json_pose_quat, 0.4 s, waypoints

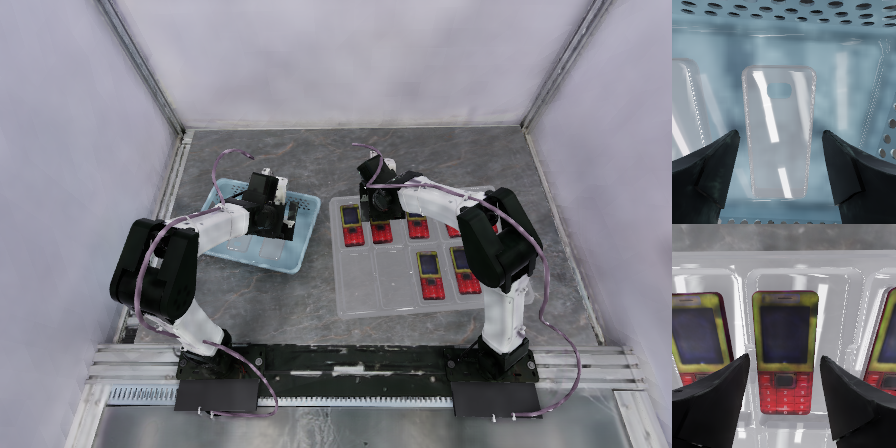R 387 -75 34, 49 3 -87, 7 -100 0, 64. L 340 214 25, 48 -9 -88, -19 -98 0, 80. Camera -111 18 857, 50 3 -87, 1 -100 -3
{"right": {"position": [0.387, -0.075, 0.034], "rotation": [0.009, -0.967, -0.032, -0.251], "gripper": 0.064}, "left": {"position": [0.340, 0.214, 0.025], "rotation": [0.022, 0.964, -0.090, 0.248], "gripper": 0.080}}

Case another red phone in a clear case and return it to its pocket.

{"right": {"position": [0.386, -0.076, 0.030], "rotation": [0.007, -0.969, -0.030, -0.246]}, "left": {"rotation": [0.026, 0.962, -0.096, 0.252], "gripper": 0.081}}
